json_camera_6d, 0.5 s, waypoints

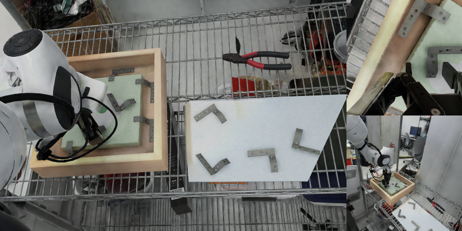R -188 40 921, 16 48 87, -49 -72 49, 50. Camera 866, -16 -45 -88
{"arm": {"position": [-0.188, 0.040, 0.921], "rotation": [-0.855, 0.504, -0.120, -0.493, -0.721, 0.487], "gripper": 0.050}}

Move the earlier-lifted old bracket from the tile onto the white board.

{"arm": {"position": [-0.188, 0.032, 0.931], "rotation": [-0.853, 0.513, -0.099, -0.493, -0.727, 0.478], "gripper": 0.050}}
